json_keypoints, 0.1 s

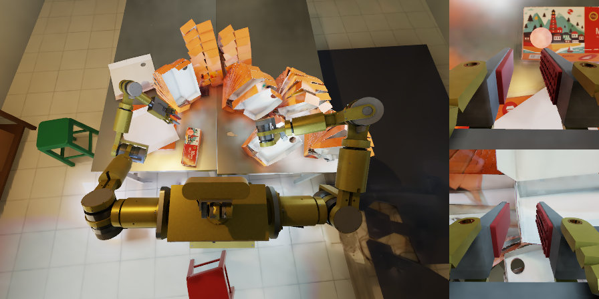R 434 -346 255, 52 -46 -72, -25 72 -64, 27. L 538 262 148, -7 -50 -86, -99 13 0, 26. Camera -14 -15 1218, 32 -1 -95, -1 -100 0
{"right": {"points": [371.6, -291.5, 341.2, 440.0, -363.3, 269.6, 428.2, -329.6, 239.7]}, "left": {"points": [546.7, 322.2, 251.8, 515.1, 264.9, 148.5, 561.1, 258.7, 148.3]}}

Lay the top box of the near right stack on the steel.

{"right": {"points": [371.1, -296.0, 340.6, 440.4, -368.2, 270.2, 427.7, -333.9, 239.0]}, "left": {"points": [546.7, 322.2, 251.8, 514.5, 265.0, 148.5, 561.7, 258.6, 148.3]}}
